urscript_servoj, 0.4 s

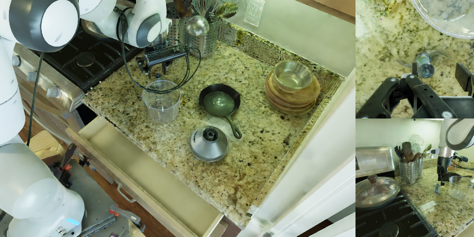R joints 3 18 9 -125 -4 143 -50, 548 125 87, 0 1 -100, -91 42 1, 55. Camera 60 -422 852, 42 38 -83, 67 -74 0
servoj([0.0591, 0.3123, 0.1628, -2.1795, -0.0656, 2.4934, -0.8773])
rq_move(94)

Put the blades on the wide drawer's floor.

servoj([0.0621, 0.4241, 0.1554, -2.1315, -0.0943, 2.5551, -0.8566])
rq_move(93)
